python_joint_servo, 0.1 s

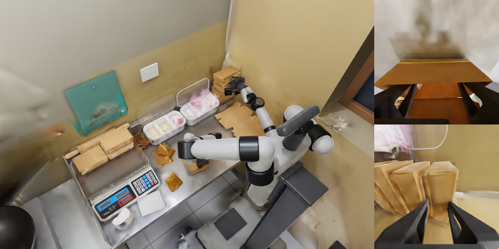R joints 10 5 17 -118 -81 -9 -28, 591 -316 192, 98 -11 -18, 18 -3 98, 39. L joints -70 34 -104 -108 -2 58 -46, 338 148 32, 8 28 -96, -95 30 1, 83. Camera -211 623 1251, 50 -38 -78, -60 -80 1
right.servo_j([0.179, 0.089, 0.298, -2.060, -1.422, -0.157, -0.494])
right.gripper.move(0.039)
left.servo_j([-1.224, 0.590, -1.813, -1.884, -0.042, 1.020, -0.796])
left.gripper.move(0.083)

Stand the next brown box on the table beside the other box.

right.gripper.move(0.037)
left.servo_j([-1.260, 0.607, -1.810, -1.913, -0.029, 1.014, -0.813])
left.gripper.move(0.082)
